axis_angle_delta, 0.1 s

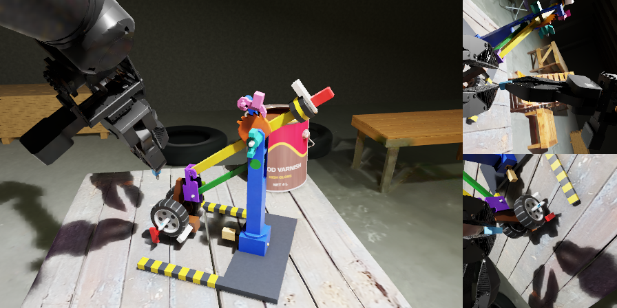R 383 1 182, 24 48 -85, -62 74 24, 10. L 380 65 190, 32 -93 -17, -92 -26 -29, 23. Camera 424 -588 467, 16 90 -41, 99 -17 0

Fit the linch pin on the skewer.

right position: 0.3 -1.0 -0.1; rotation: -0.66 -0.11 0.75 12.8; gripper: 0.0
left position: 0.0 0.0 0.0; gripper: 2.3
